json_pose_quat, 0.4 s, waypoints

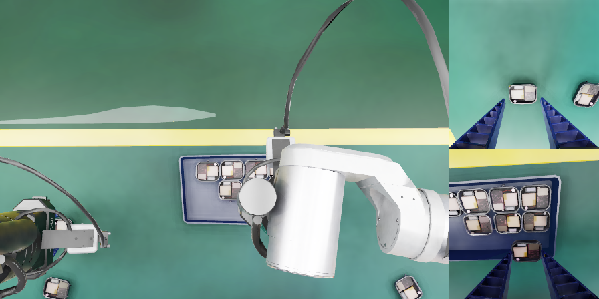R 269 -74 50, 1 1 -100, 0 -100 -1, 44. L 229 312 30, 0 0 -100, -100 0 0, 54. Camera 300 5 709, 11 1 -99, 0 -100 -1
{"right": {"position": [0.269, -0.074, 0.050], "rotation": [0.003, -1.000, 0.002, -0.004], "gripper": 0.044}, "left": {"position": [0.229, 0.312, 0.030], "rotation": [0.000, 0.707, -0.707, 0.003], "gripper": 0.054}}

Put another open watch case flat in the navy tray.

{"right": {"position": [0.267, -0.075, 0.035], "rotation": [0.003, -1.000, 0.003, -0.002], "gripper": 0.032}, "left": {"position": [0.228, 0.313, 0.017], "rotation": [0.001, 0.709, -0.705, 0.003], "gripper": 0.055}}
